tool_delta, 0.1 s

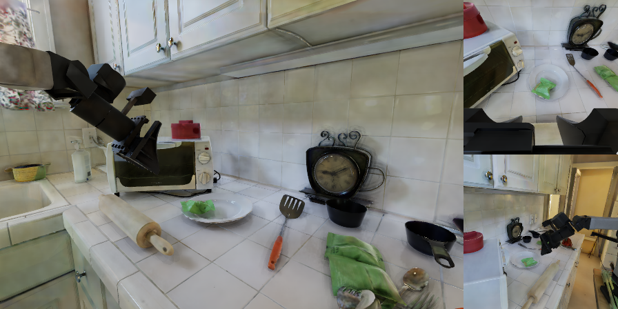R -208 118 512, 56 63 54, 70 -1 -71, 74. Camera 280, 0 17 99, 100 1 0

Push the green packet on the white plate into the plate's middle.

R505504550477503518500
